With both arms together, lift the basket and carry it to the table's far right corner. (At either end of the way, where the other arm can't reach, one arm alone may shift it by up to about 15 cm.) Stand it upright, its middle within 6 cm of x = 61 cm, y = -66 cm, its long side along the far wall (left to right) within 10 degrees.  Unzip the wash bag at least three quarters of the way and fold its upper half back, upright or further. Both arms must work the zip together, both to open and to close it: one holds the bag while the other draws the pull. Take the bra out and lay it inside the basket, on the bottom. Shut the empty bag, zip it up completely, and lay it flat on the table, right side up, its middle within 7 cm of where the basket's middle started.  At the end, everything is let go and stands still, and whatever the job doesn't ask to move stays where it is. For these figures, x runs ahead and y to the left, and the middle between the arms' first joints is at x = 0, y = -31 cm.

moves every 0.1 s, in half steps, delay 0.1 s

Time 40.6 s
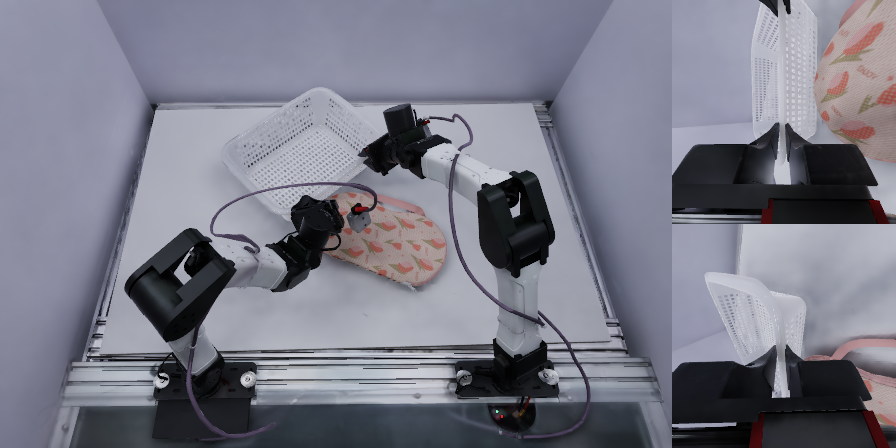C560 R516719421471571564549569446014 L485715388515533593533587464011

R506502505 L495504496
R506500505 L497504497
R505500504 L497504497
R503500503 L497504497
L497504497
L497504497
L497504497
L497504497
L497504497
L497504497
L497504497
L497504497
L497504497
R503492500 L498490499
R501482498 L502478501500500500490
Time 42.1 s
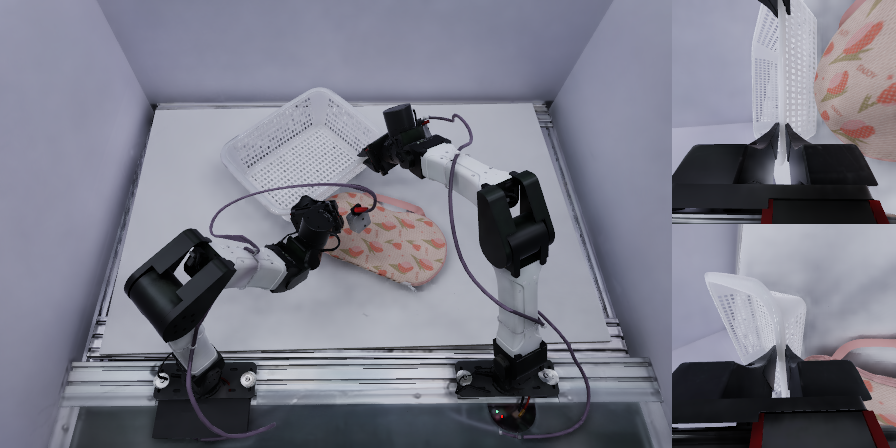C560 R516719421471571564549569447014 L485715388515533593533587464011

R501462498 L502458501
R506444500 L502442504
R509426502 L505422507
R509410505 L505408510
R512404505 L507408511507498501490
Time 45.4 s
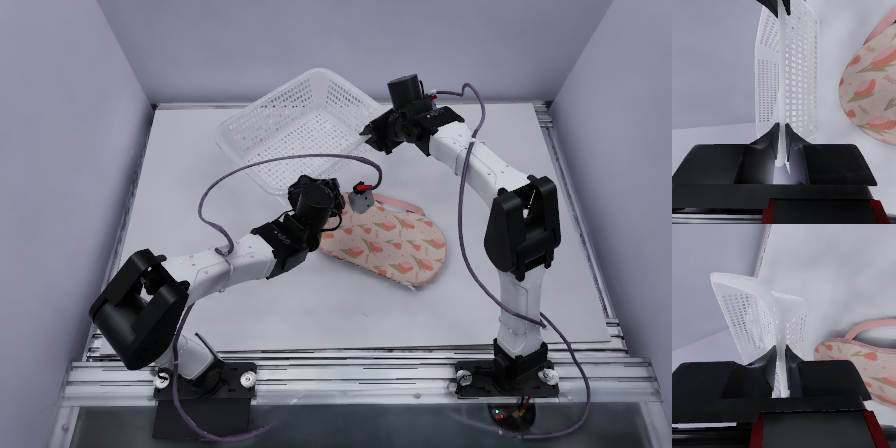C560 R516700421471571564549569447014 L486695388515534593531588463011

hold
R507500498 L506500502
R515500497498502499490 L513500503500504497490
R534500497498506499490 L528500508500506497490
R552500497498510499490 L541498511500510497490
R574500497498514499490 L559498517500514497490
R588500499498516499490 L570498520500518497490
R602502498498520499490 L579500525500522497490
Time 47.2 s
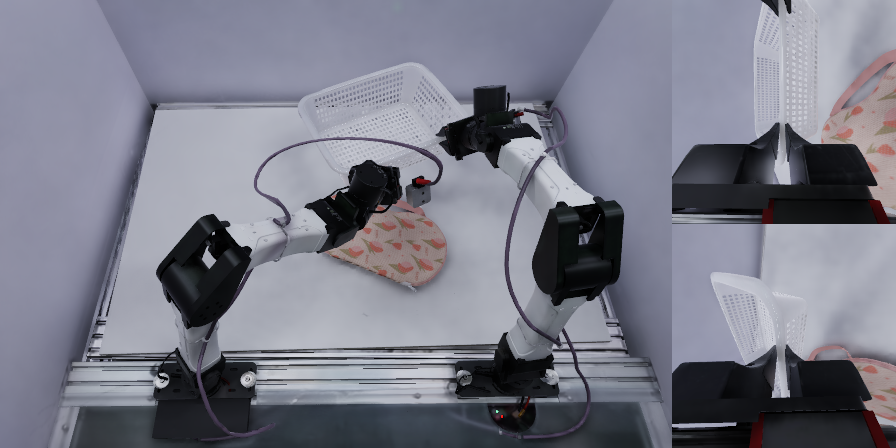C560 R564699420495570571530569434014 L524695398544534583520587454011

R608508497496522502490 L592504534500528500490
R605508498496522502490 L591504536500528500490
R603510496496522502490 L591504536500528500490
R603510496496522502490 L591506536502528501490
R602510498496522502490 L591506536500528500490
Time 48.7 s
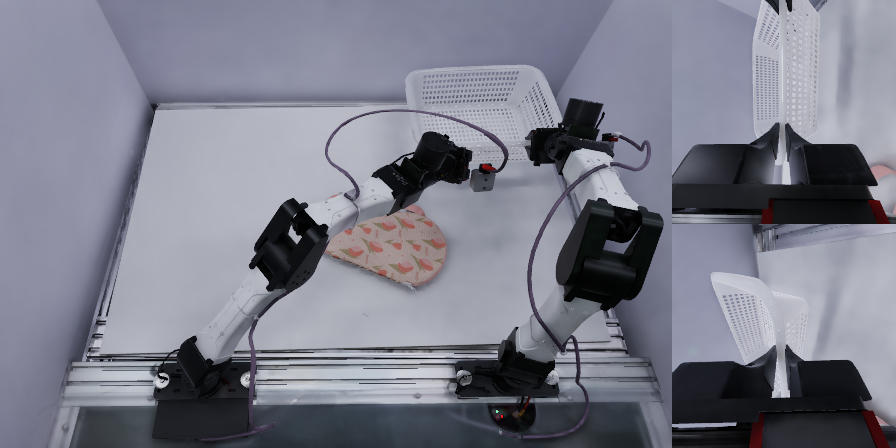C560 R614706420523569569505570429014 L569703415571533562504587450011

R519582506493504508490 L518570518499514504490
R515576505495504506490 L513566516500512503490
R508564507495502506490 L507556514500510503490
R505556507496502507490 L504548511502510501490
R503546505496502507490 L501538511502510501490
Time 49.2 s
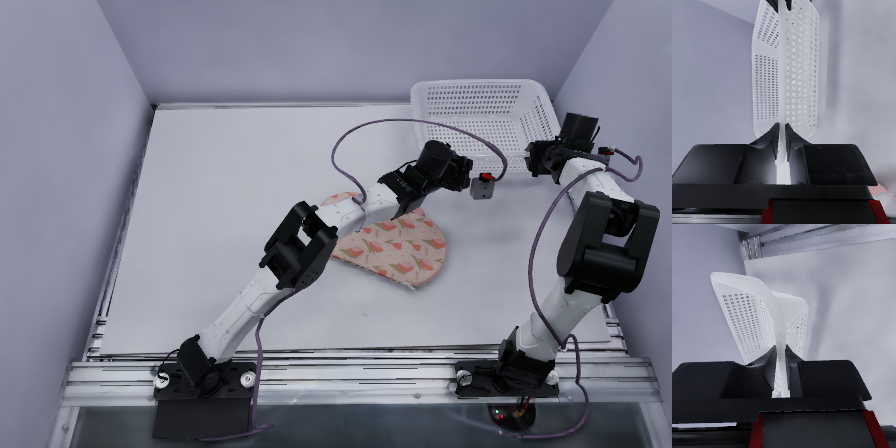C560 R616715419524569568503569428014 L572711416572534561502586449011

R503540505496500507490 L501532511502510501490
R502538504495500506490 L499528510502510501490
R502536504495500506490 L499528510502510501490
R502536504495500506523 L501526508502510501524
R502534504495500506523 L501524508502510501524
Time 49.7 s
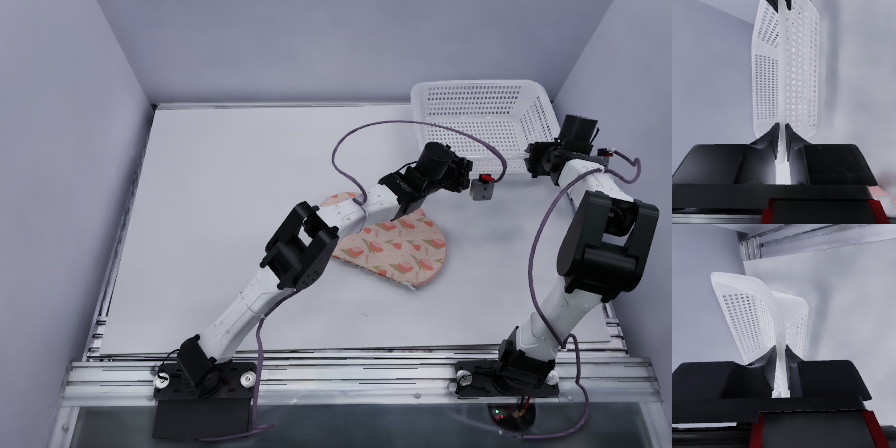C560 R616715420524569569503570429014 L572712416572534561502586450012

R500530503495500506540 L499520507500510503540
R494522498492500506540 L511520493499512504540
R487514494492498506540 L524516478499516504540
R487512494490498505529 L531514474499518504530
R487512494490498505513 L532514472497518503514
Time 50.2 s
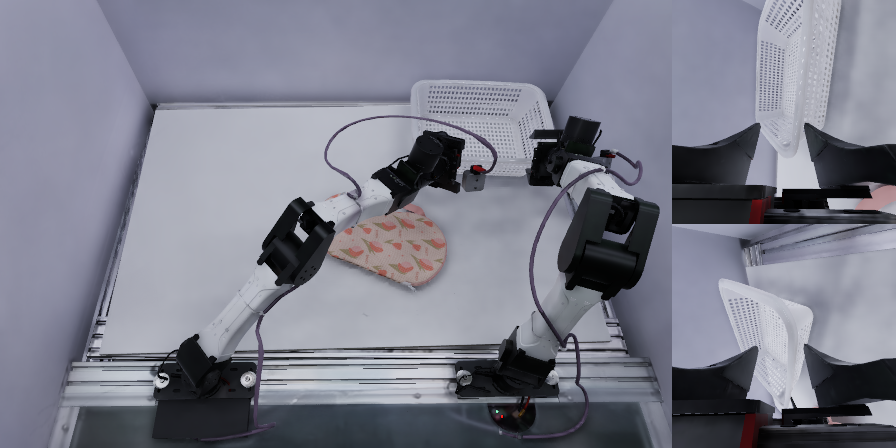C560 R619716421525568569501571430082 L567711421569533564505587450081

R485514493490498505506 L532514472499518502506
R487512494490498505500 L532516472497518503500
R487512494490498505500 L530518471499518504500
R487514494490498505500 L530518471499518504500
R487512494490498505500 L529518472499518504500
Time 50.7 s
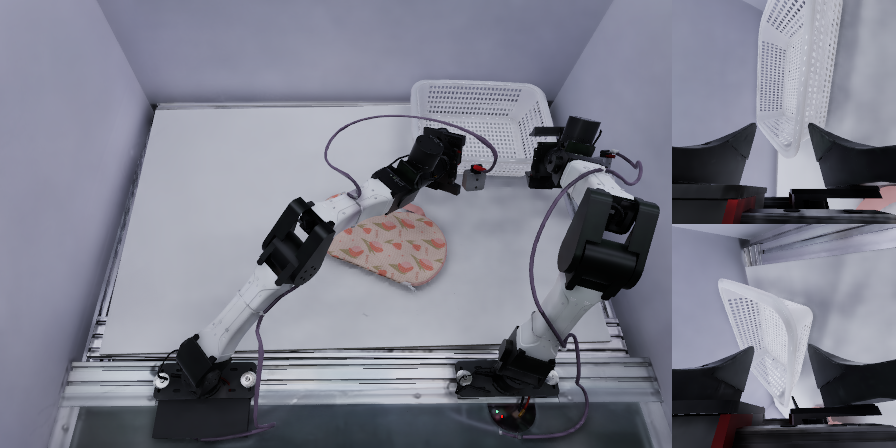C560 R619716421525568569501571429087 L567711421569532564505587451087

R488510495493498505500 L526518475499516504500
R490510497495498503500 L524516478499514504500
R491510498 L517512483497510503500
R493506499 L508504491
R495502503
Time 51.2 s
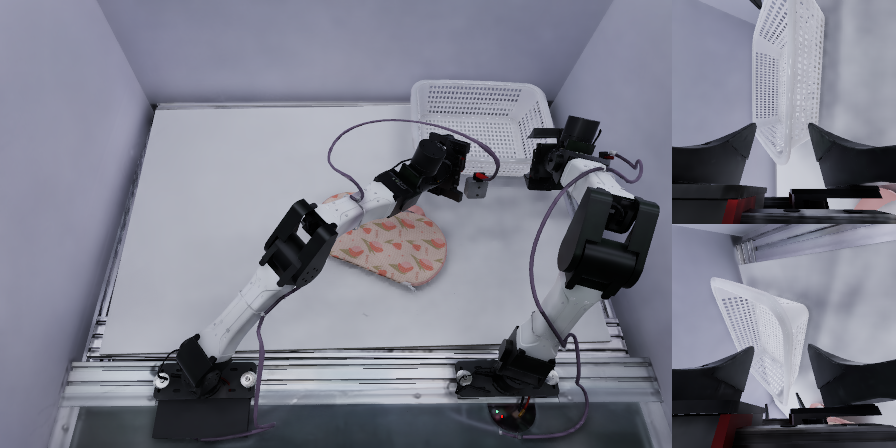C560 R618718420523571566500568427087 L571714418574535558500586449087

R497498503 L496494505
R500496503 L496492505
R500496503 L495494506
R502496501 L493496505
R502496501 L495498503
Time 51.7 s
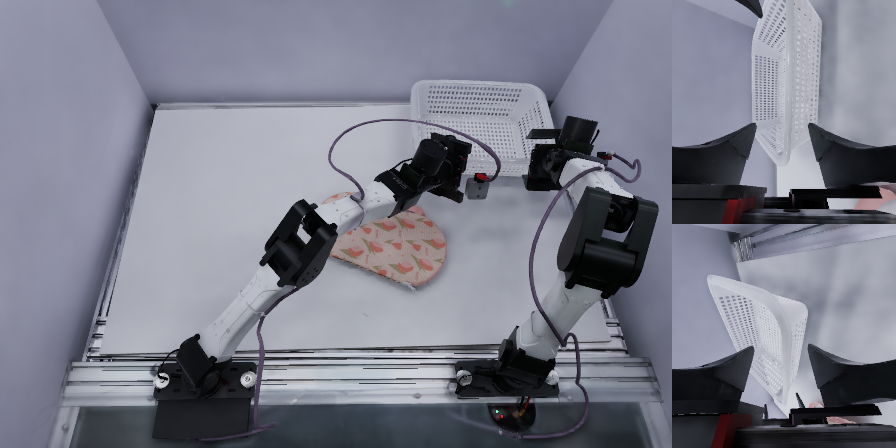C560 R617718420523571566500568427087 L571713418574535558499586449087

R502496501 L495498503
L495498503
L495498503
L495500503
L496500502
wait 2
R500490497 L498492496
R501482493 L499484492
R500468484 L498474480
R500456476 L496466470
R500438463 L495450456
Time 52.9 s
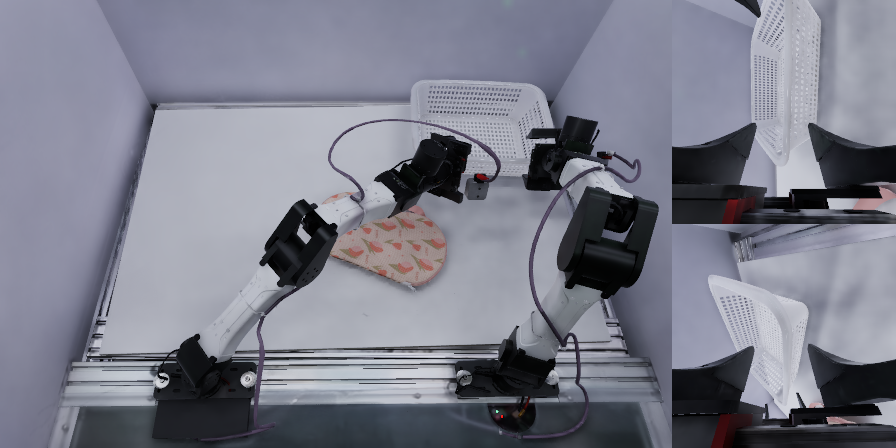C560 R617716419523571566500568427087 L570716417573537558498585448087

R502424454 L503424444
R504412443 L508396433507500492500
R503410434 L507384424507500492500
R494432405 L494400403504498493500
R484450381494500500500 L480422385502498494500
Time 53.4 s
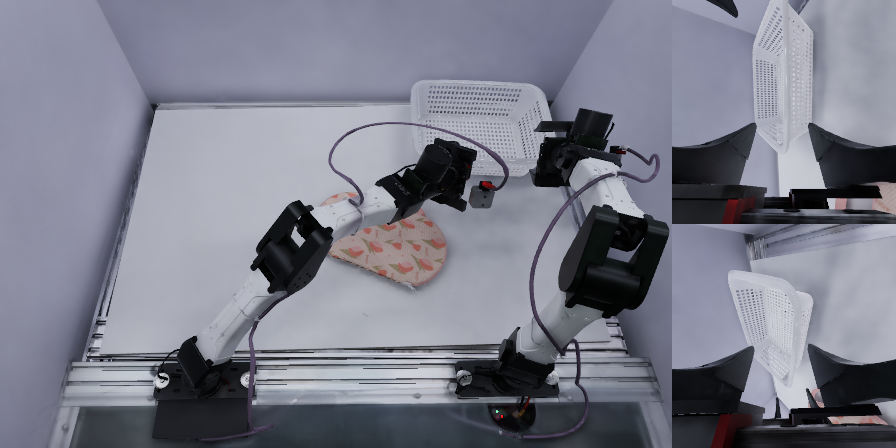C560 R616700411523568569500571430087 L570705403573537557496586449087

R463464355492488491500 L456442373502496494500
R447478341487478481500 L445442371505496491500
R438490339485468471493 L447460418486486483500
R435502342485464466493 L456480468465474476500
R428528341480458462489 L464502506449462470500
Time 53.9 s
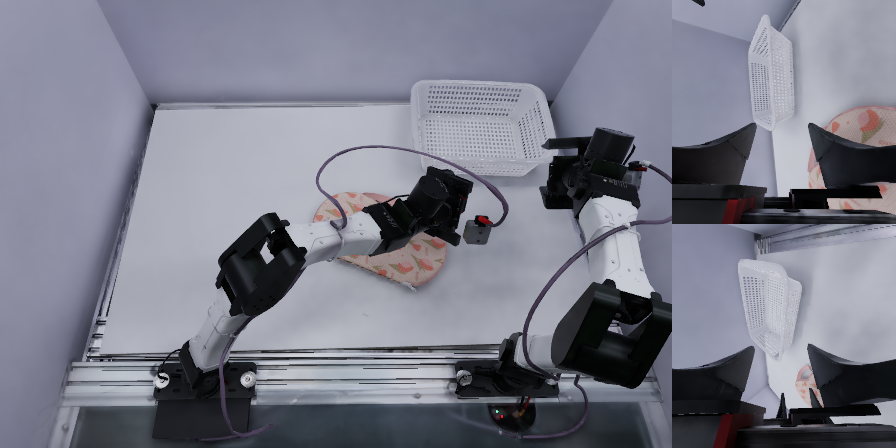C560 R608689387525564573514572432081 L562701384573540556498583444087

R424550343476454461494 L457538510436458474500
R430572345473454458490 L450546510430454477500
R436588348471452457494 L449542507429450476500
R439604356469450453487 L453538502429448476500
R442614361468446449491 L453538497430446477500
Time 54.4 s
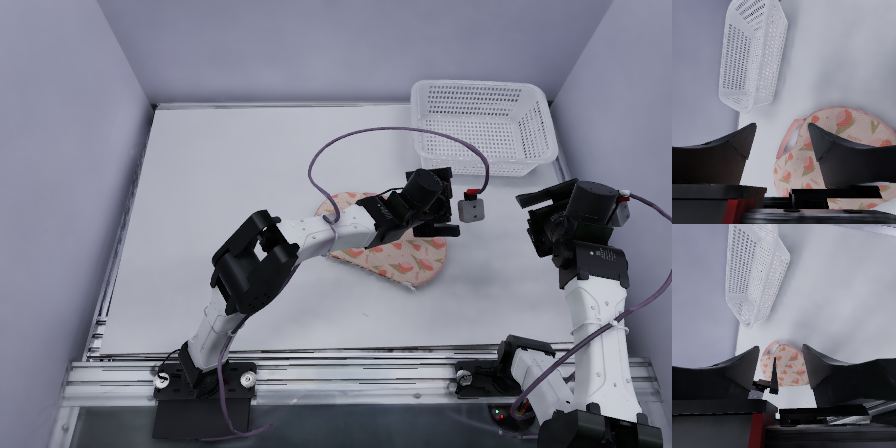C560 R592694360517561577549563440068 L554710385564553555524555420087

R433604390466442450483 L451540492432444478500
R427590416464440450489 L451542490430442480500
R409570446465442449485 L451542487432440481496
R398556463469446447492 L452538485435438481500
R393548469480454443489 L455538482436436482500
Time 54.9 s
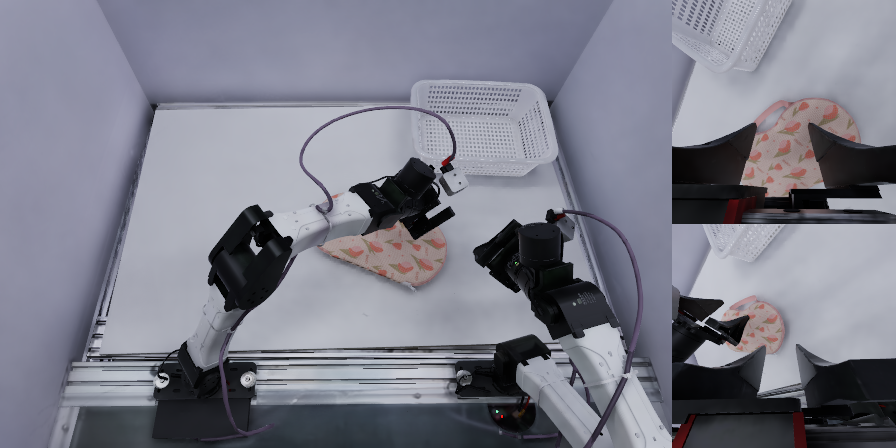C560 R568706344495569573586539468045 L545715384553566552556518419083

R395528476493462444494 L453540478436434485500
R403528475506470444488 L454526479438432486500
R413534473513474442491 L454518479439432488500
R450574491514490456493 L453516478441430489500
R479608509513502469500 L450518476443428490500
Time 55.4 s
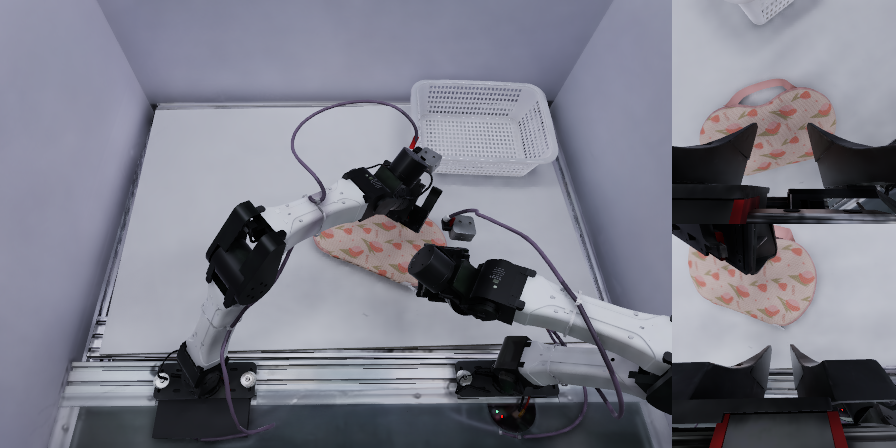C560 R542716335495575566600506501031 L537717381542578547583488446083

R509584523513512485500 L450522473443426493500
R519546521512512495500 L450522473443426493500
R514510520511510499500 L451520474447424494500
R518502516510510495500 L451524474447422497500
R528506511508508491500 L451526474449422498495
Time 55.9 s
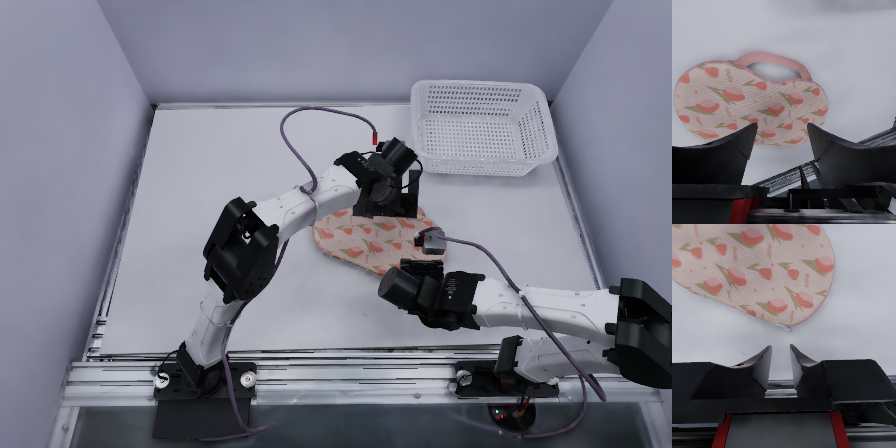C560 R539726337498573568600504499031 L529717377529588539596473491083

R532508509505508488500 L453526475452420498495
R530510508503506490500 L449526477453420499500
R524508502501504490500 L450526478455418503500
R517506499501502493500 L449524480458418503500
R508502497 L449526480458416506500
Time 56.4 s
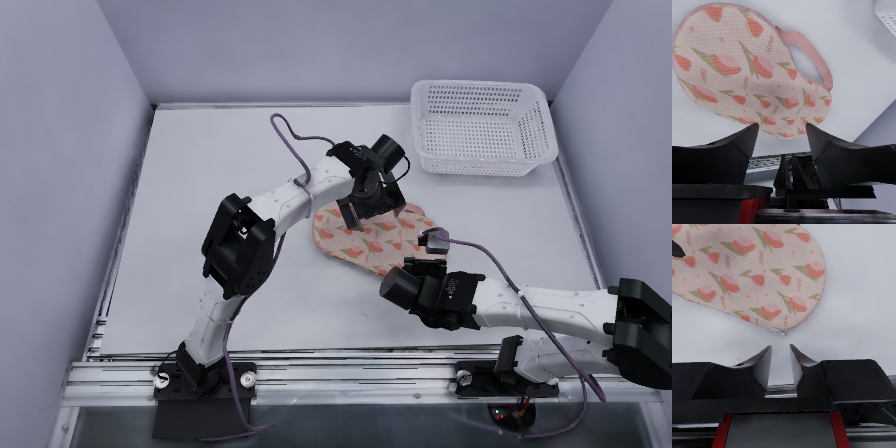C560 R543727339503571570600501495031 L521719374515595527585474545078

R505502497 L450528478462422507500
R504502498 L452526480465428510500
R503502497 L460522482471444509500
L467520483477454509500
L476518485482470508500
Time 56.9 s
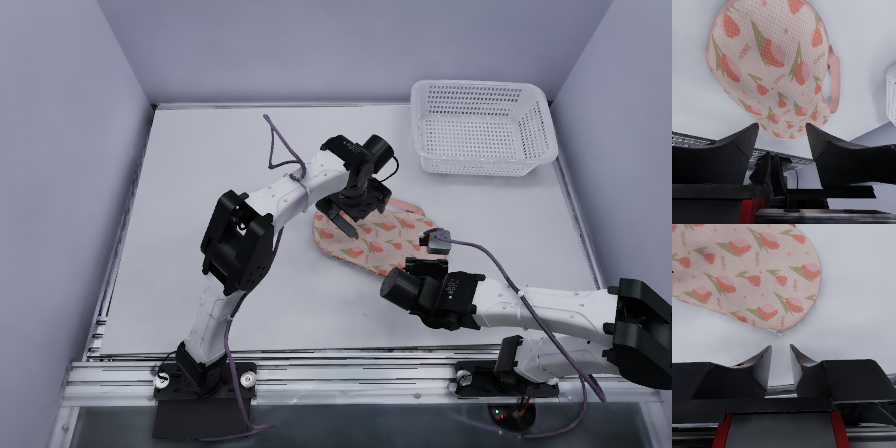C560 R544727339504571570600500495031 L515720373506598518565482574078

L482516487486482507500
L485516487488490508500
L486516488489494507500
L486516488489496507500
L485516490489496507500
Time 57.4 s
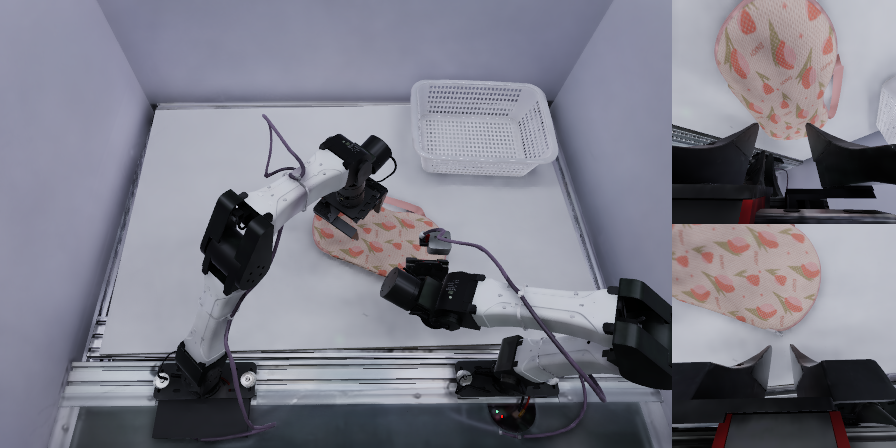C560 R544727339504571570600499495031 L515720372505598517560484579078

L487514491491498508500
L490510494493498505500
L495502496
hold
hold
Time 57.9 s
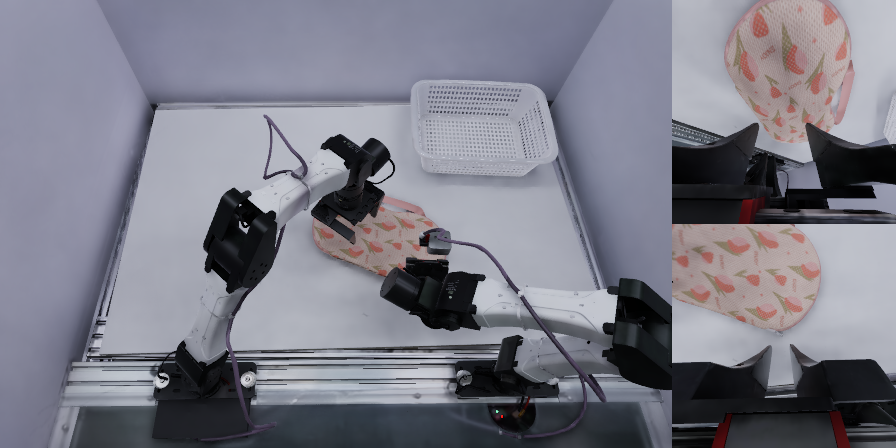C560 R544727339504571570600499495031 L513723371501599512559489580078

hold
L502496501
L502496501
L502496501
L502496501
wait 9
R495512503 L502504501
R490524505 L500512503
R482546511 L500526503
R477562515 L497540500500502500500
R479560519 L493562499
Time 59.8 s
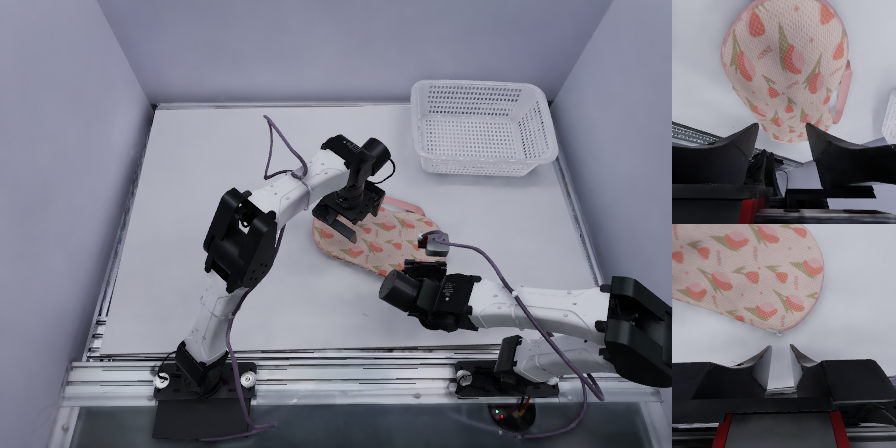C560 R543734339505572569600498495031 L513725371502599513559488580078

R482550518 L493572499
R483526523503500505500 L496556502
R488510524 L499538502
R490502521 L500526500
R494502513 L495524496
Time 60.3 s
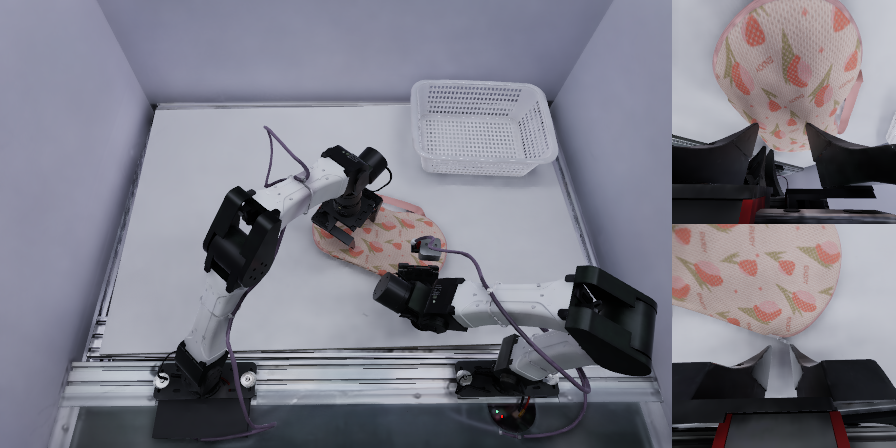C560 R541738341504571570600501493031 L513730372503599514558487580078

R496504507 L480544483491504511500
R498504506 L467562471484504518500
R500504506498496496500 L457574464481504526500
R502504504498496496500 L449586459476504532500
R500504503498496496470 L450584460477504530500
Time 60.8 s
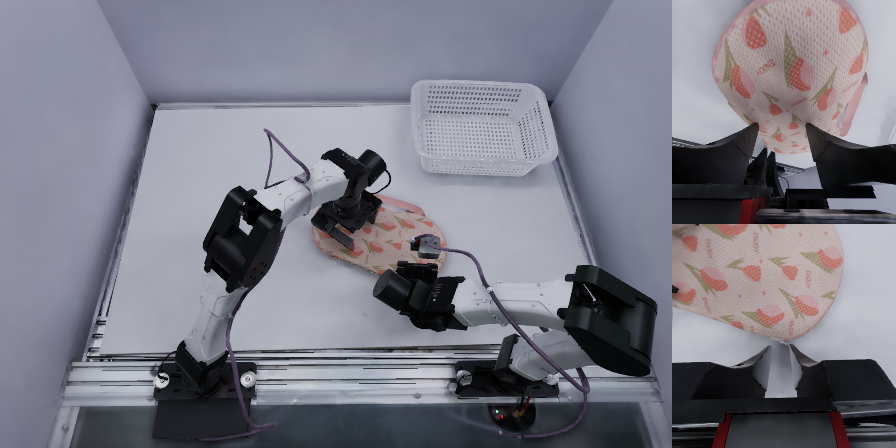C560 R541738342504571570600501494031 L513732371503599513559488580078

R499502502500498497470 L452582461477504530500
R499502502498498499482 L452582461478504529500
R499502502500500500487 L452582461478504529500
R499500502500500500487 L452582461477504530500
R497500500500500500487 L452582461478504529500
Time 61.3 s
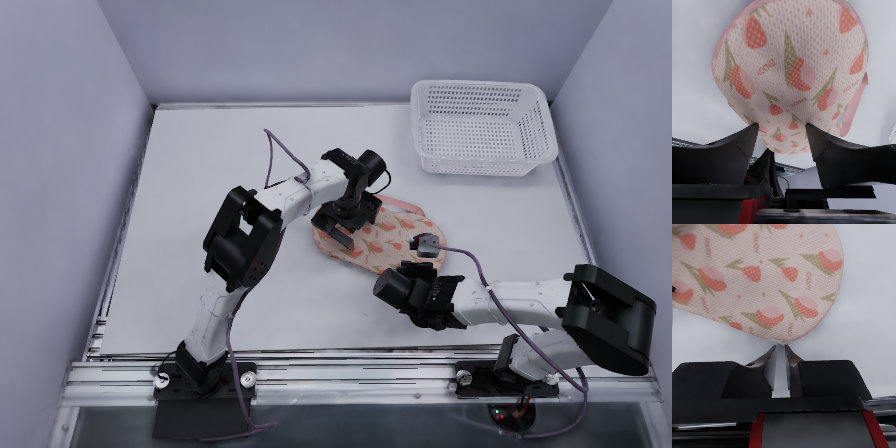C560 R541738342504571570600500495014 L513732371503599513559488580078

R498500499 L452582461478504529500
L452582461478504529500
L452582461478504529500
L452582461477504530500
L452582461477504530500
L452582461478504529500
L452582461478504529500
L452582461478504529500
R520500498 L452582461478504529500
R542500497 L452582461478504529500
R558500503497484500490 L452582461478504529500
R572502509496468499490 L452582461477504530500
R567502518496452499490 L452582461477504530500
R553502521494438498490 L453582460477504530500
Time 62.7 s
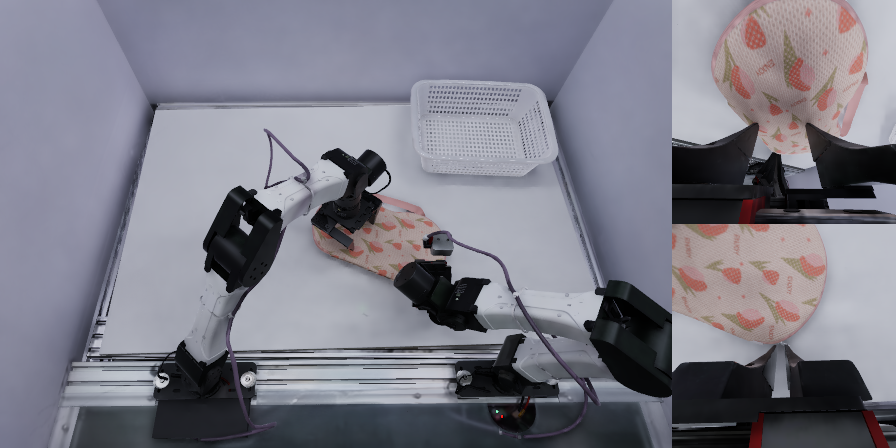C560 R551738344497572569600501503014 L513732371503599513559488580078

R537504524493426496490 L453582460477504530500
R528504526491418495490 L452582461477504530500
R519506527492414493490 L452582461477504530500
R513506525494410495490 L452582461477504530500
R508504528495408496490 L452582461477504530500
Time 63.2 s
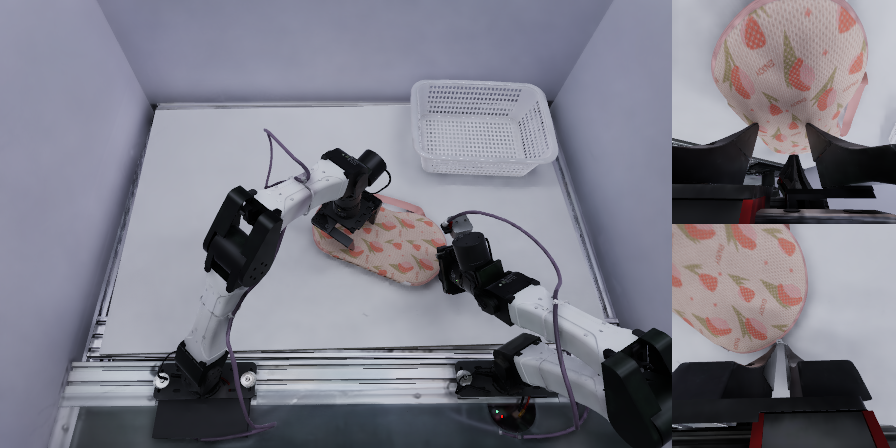C560 R561738352474574562593502536014 L513732372503599513559488580078

R507502532495408496490 L452580461477504530500
R501502533497406495490 L452580461477504530500
R501502530497404495490 L450580460477504530500
R499504526495402493490 L452580461477504530500
R499510520492404493490 L452580461477504530500
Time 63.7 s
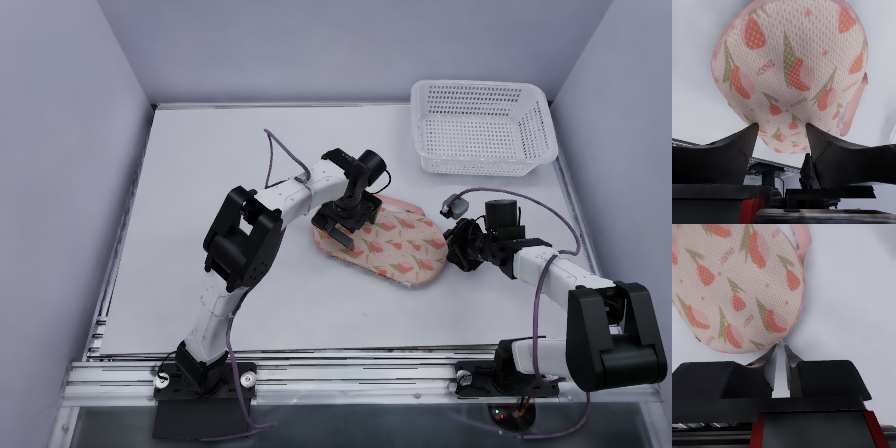C560 R566737364452576543567500574014 L513732371503599513559488580078

R496512517491408492490 L452580461477504530500
R494512516491414492490 L452580461477504530500
R491512513492424491490 L450580460477504530500
R491514513491434489490 L450580460477504530500
R490514515490442487490 L452580461477504530500
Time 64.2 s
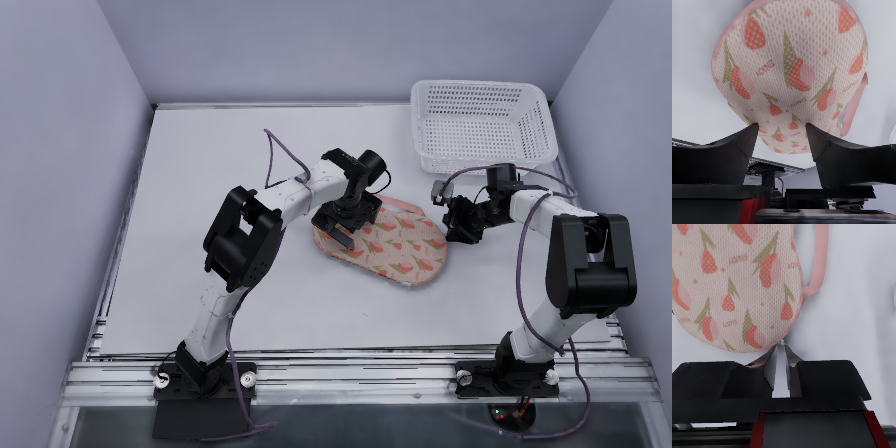C560 R565737375440578517526498597013 L513732372503599513559488580078

R486514520490446484490 L452580461477504530500
R480516523491466479490 L452580461477504530500
R478518526491484477490 L453580460477504530500
R478518526490520475490 L450582460477504530500
R477518527488550477490 L452582461477504530500
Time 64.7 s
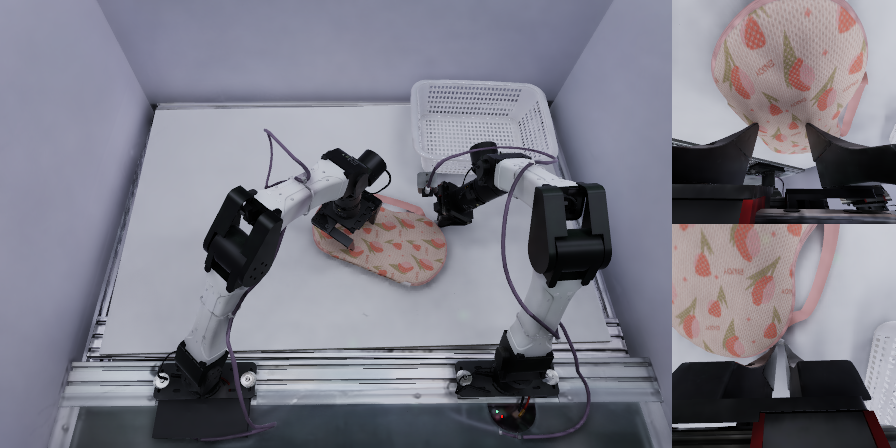C560 R560737384442581505506498600013 L513732372503599513559488580078

R475518529486576483490 L450582460477504530500
R474518530485590487490 L452580461477504530500
R474518528484598491490 L450580460477504530500
R477520527482604493490 L450580460477504530500
R475520526481606494490 L452580461477504530500
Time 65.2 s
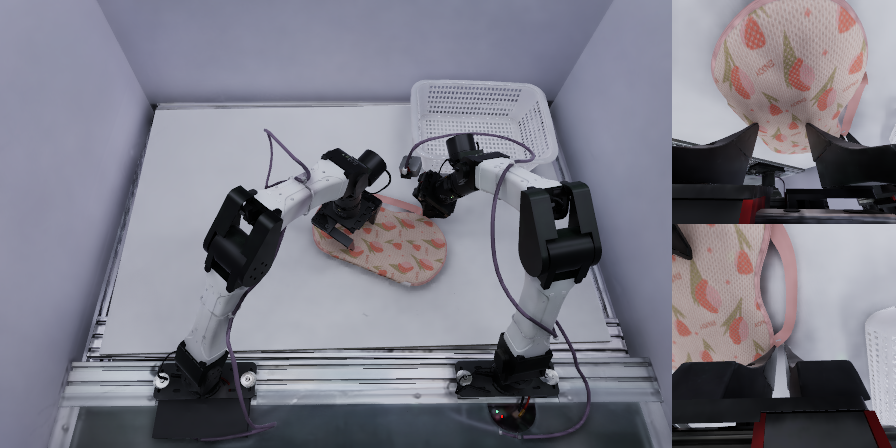C560 R552737390452585522545502589013 L513732372503599513559488580078

R475520523480606496490 L452580461477504530500
R472520521480606499490 L452580461477504530500
R467520520477606502490 L451580458477504530500
R461520514475604505490 L451580458477504530500
R460520510474602506490 L450580460477504530500
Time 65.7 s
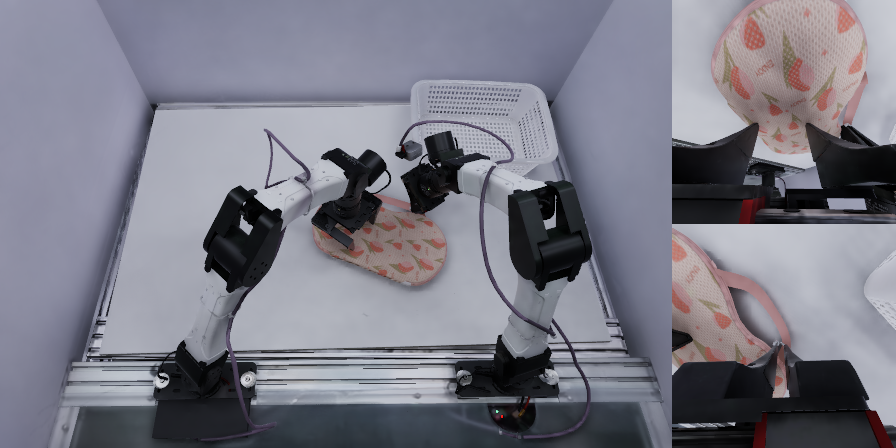C560 R545737394468588535585510552012 L513732372503599513559488580078

R466522505471602507490 L450582460477504530500
R470522504469602505490 L451580458477504530500
R468522504469588502490 L451580458477504530500
R461522503467574498490 L451580458477504530500
R457522510474552496490 L451580458477504530500
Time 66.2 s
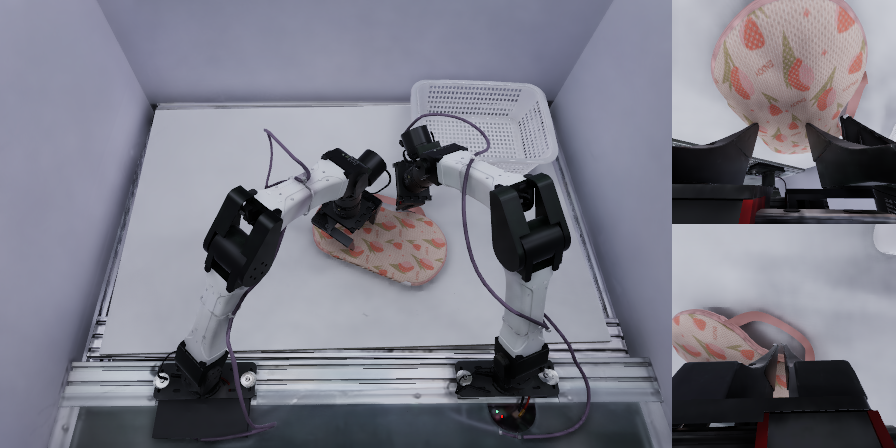C560 R537737396480593532598520504011 L513732372503599513559487580078

R454522516481534494490 L451582458477504530500
R472520511490522494490 L451580458477504530500
R490520502494518492490 L451580458477504530500
R504520495494514492490 L451580458477504530500
R507522492494512492490 L451580458477504530500
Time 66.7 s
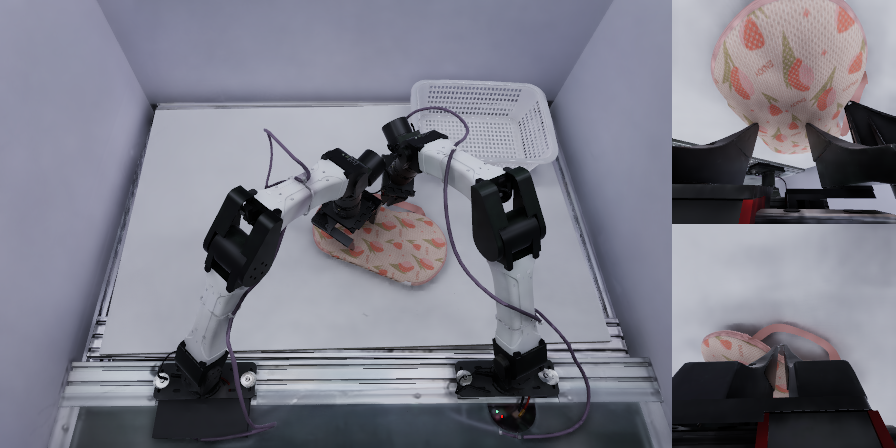C560 R530738399482594528597521493011 L513732372503599513559487580078

R508520494495510490490 L451580458477504530500
R507520492495510490490 L451580458477504530500
R508520494495508490490 L451582458477504530500
R508520494495508490490 L451580458477504530500
R508520494495508490519 L450580460477504530500
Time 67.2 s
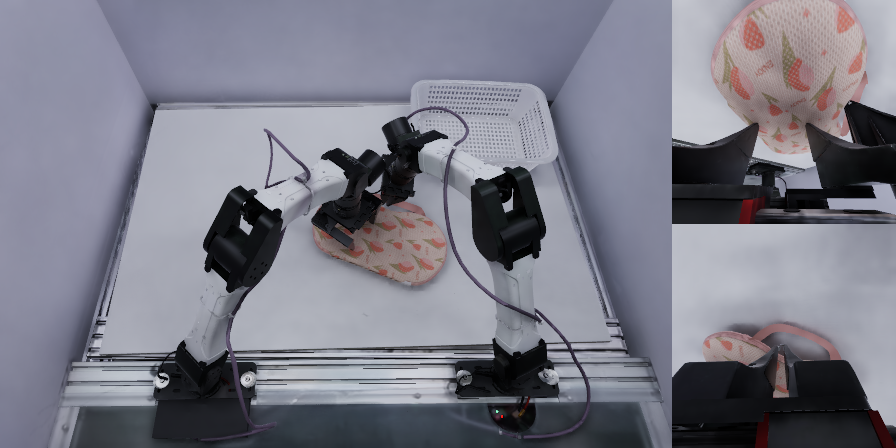C560 R530738399482594528597521492011 L513732372503599513559487580078

R508520494495508490519 L451580458477504530500
R508520494495508490518 L451580458477504530500
R501506493497506495500 L451582458477504530500
R495492493 L451582458477502530500
R495490493 L451582458477502530500
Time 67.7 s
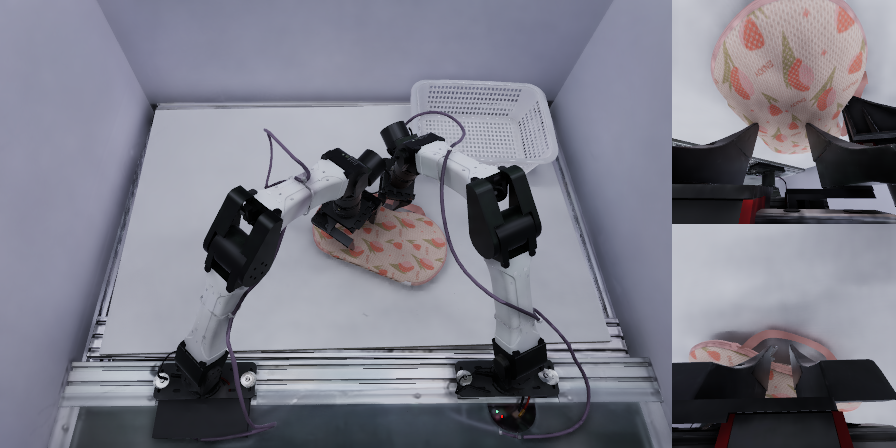C560 R532742399487595527598516488029 L513732372503599513559487580078

R495490493 L451582458477504530500
R493482496503500503500 L451582458477504530500
R492474501505500504500 L451582458477504530500
R489442507512498508500 L451582458477502530500
R488408511519498511500 L451582458477502530500
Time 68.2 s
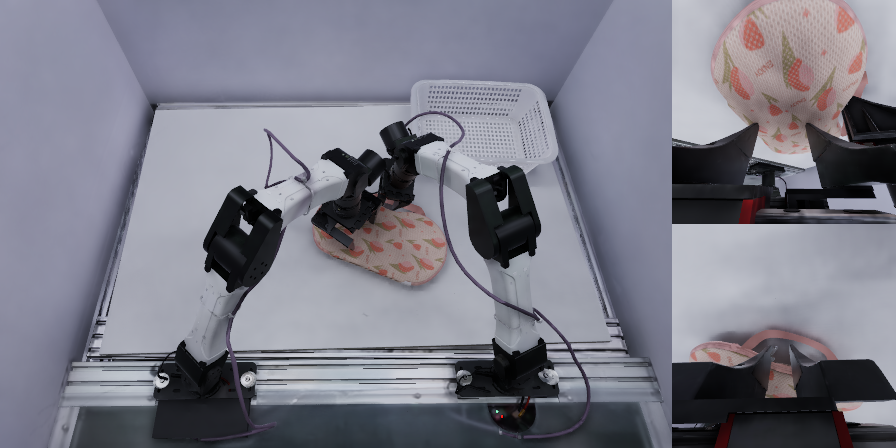C560 R532742399488596527598516487029 L513732372503599513559487580078

R502376507527498515500 L451582458477504530500
R519350503533498517500 L451582458477504530500
R530380484523512520500 L451582458477502530500
R541426467507526519500 L451582458477502530500
R543474456493536518500 L476534479488502514500
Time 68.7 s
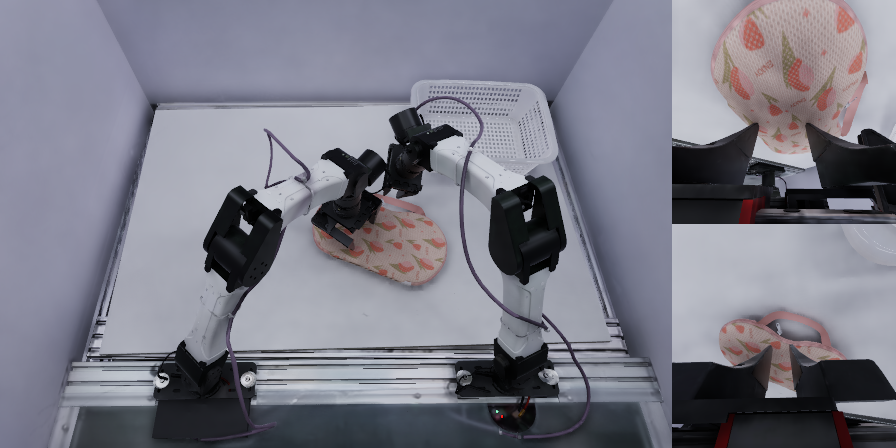C560 R533722395483591538596523486029 L513732372503599513559487580078

R546500452484544518500 L502488501500500500500
R544498448483548520506 L500470500
R541486446485550521506 L500452500
R539476449487550521507 L490436502
R536476449487550521500 L482428506
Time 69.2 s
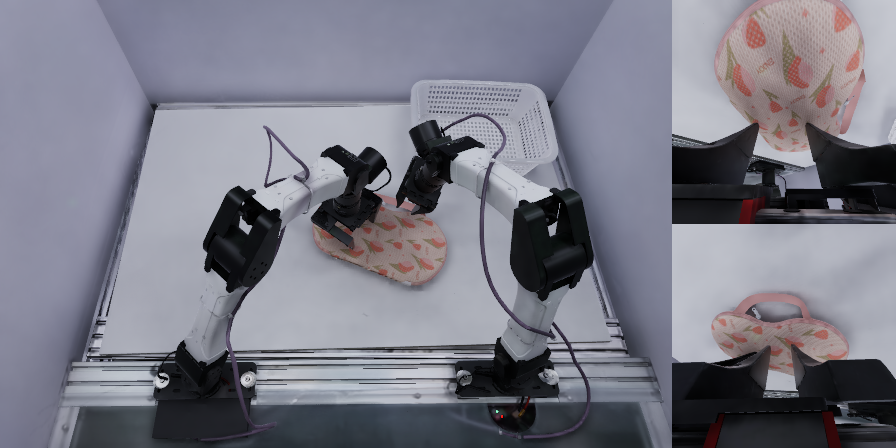C560 R542723385487594531587526458035 L513728372503599513559487580078

R533484446487550521500 L482446518506526505484
R530490444485552521500 L488460532513556509484
R523494446483552520506 L501472545521580510474
R518492452483552520506 L505488552524594515485
R511496457483552520509 L507506553526600519475
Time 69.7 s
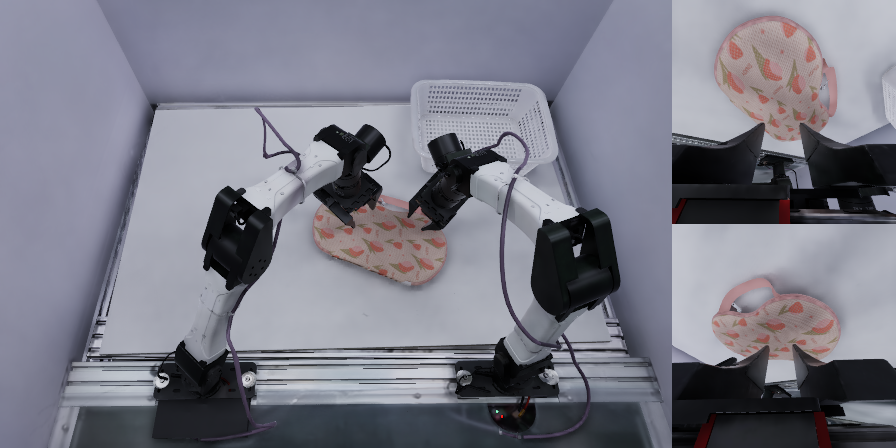C560 R546722375488596525569527432042 L513718379509598520578481560049

R507498458482552521506 L508514555529602522485
R501500462482552521509 L517510557531602519485
R497500463480552520506 L527504560534602516495
R494500464480554520509 L540506561535604514500
R491502461480554520506 L550510556535604514500
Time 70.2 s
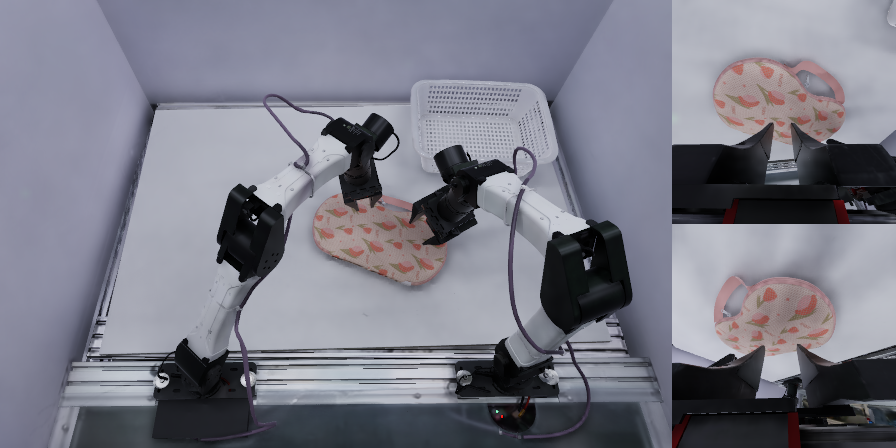C560 R547722369487597519543523413054 L516720388515595527598483505030

R490502460480554520509 L556514548532606515500
R484502460480552520506 L560516541534606513500
R482502463482546518508 L561524531528592511500
R482502466483542517500 L558534521523576507500
R486502470487534515505 L554532520519556503500
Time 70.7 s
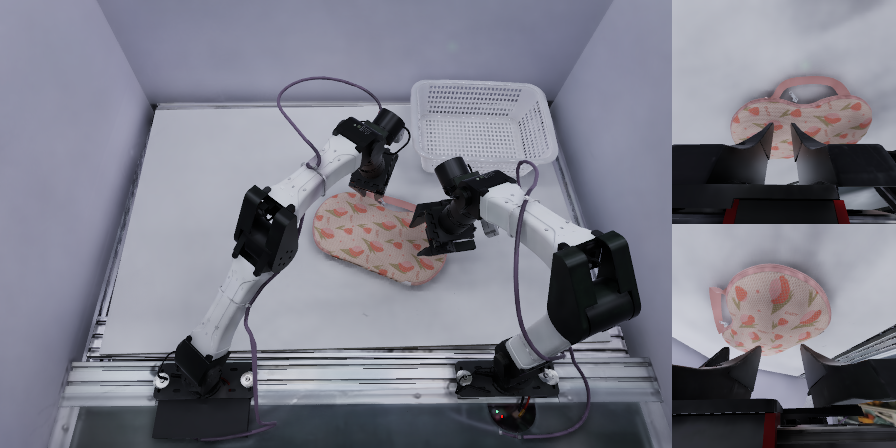C560 R545723363483598513515516402066 L522724396523592531588494453030

R490500475488528514500 L545530518516544500500
R494500482494518510500 L538516514513530498500
R495500488495512509500 L533504510511520496500
R496500489496506507500 L532500506507514495500
R496500489498502506500 L529502503505510497500
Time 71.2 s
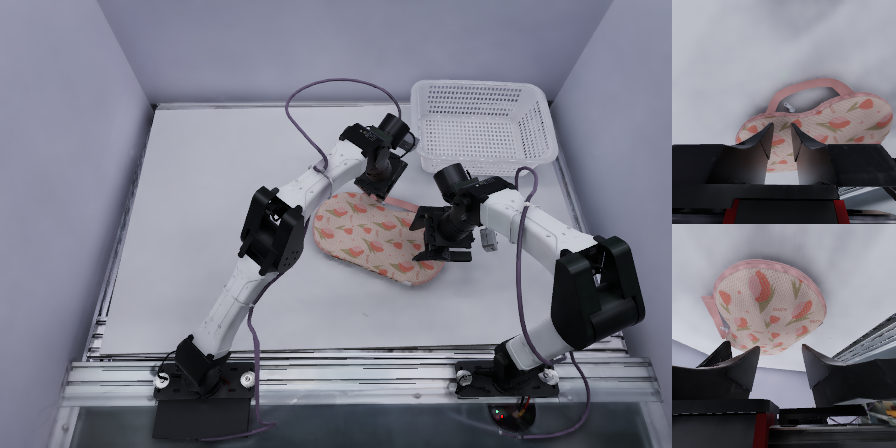C560 R544723362482598512502512401068 L525728399526592531580498440030

R496500489 L528502501504508495500
R496500489 L525502498503508497500
R498500490 L523502498503506497500
R498498496 L518500500503504497500
L507498501
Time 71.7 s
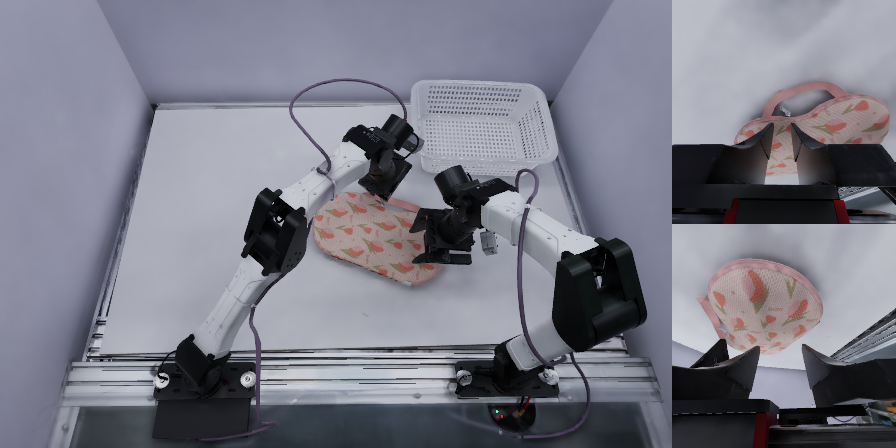C560 R544723360480597510502511401068 L528729398528591531577497437030

L500498503
L499498504
L497498503
L496498502
L496498502
